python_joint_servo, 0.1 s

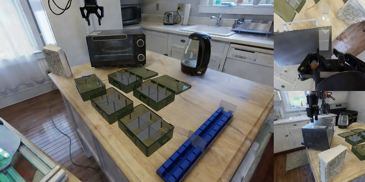R joints -3 44 32 -57 -22 95 -3, 719 192 259, 0 0 -100, -46 89 0, 66. Camera 9 -560 384, 71 45 -54, 52 -85 -4
arm.servo_j([-0.056, 0.766, 0.562, -0.992, -0.376, 1.654, -0.057])
arm.gripper.move(0.066)

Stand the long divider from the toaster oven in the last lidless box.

arm.servo_j([-0.058, 0.761, 0.558, -0.998, -0.376, 1.657, -0.057])
